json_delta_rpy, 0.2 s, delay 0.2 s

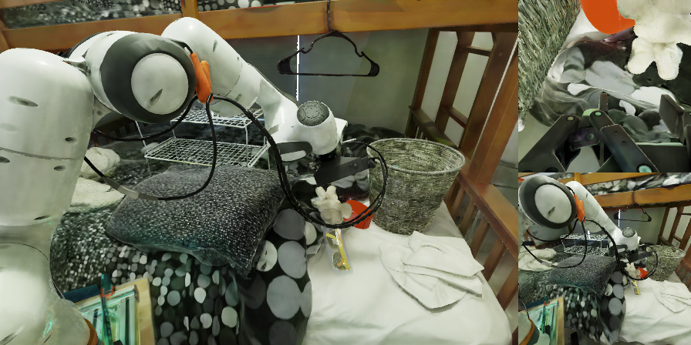R 757 237 245, 54 36 -76, -82 42 -39, 53. Camera 241 -357 669, 33 81 -48, 91 -41 -6

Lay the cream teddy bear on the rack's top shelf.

{"arm": {"position": {"x": -5.3, "y": 7.5, "z": -12.3}, "rotation": {"roll": -1.0, "pitch": 0.2, "yaw": 1.7}, "grip": 0.66}}
